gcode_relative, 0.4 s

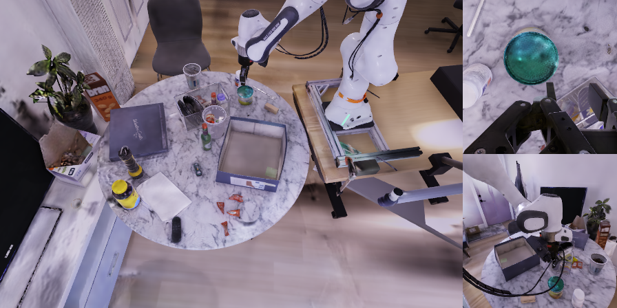R 441 -210 186, 3 1 -100, 35 94 2, 40. Camera 639 800 1136, -7 -53 -85, -99 13 0

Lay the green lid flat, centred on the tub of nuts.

G91 G1 X-0.3 Y0.2 Z-0.1 A-0.3 B-0.1 C0.0 S39.5
